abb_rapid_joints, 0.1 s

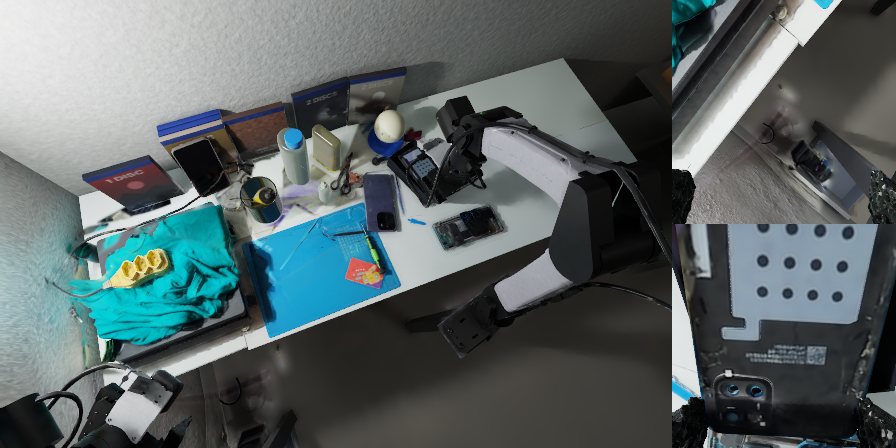R joints -17 98 64 -57 1 -16, 276 -402 55, -1 -2 -100, -3 -100 2, 74. L joints 5 71 69 -81 19 68, 212 275 189, 14 -31 -94, -91 -42 0, 85. Camera 147 -1 768, 27 -19 -94, -56 -83 1
T_ROB_R: MoveAbsJ [-17.3,97.5,64.2,-56.8,1.4,-16.2], vmax, fine, tool0;
T_ROB_R: g_MoveTo 73.6;
T_ROB_L: MoveAbsJ [4.8,70.7,69.0,-80.8,18.8,68.0], vmax, fine, tool0;
T_ROB_L: g_MoveTo 85.4;

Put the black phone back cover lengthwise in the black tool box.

T_ROB_R: MoveAbsJ [-17.4,97.6,63.7,-53.2,-0.5,-16.7], vmax, fine, tool0;
T_ROB_R: g_MoveTo 69.3;
T_ROB_L: g_MoveTo 85.3;
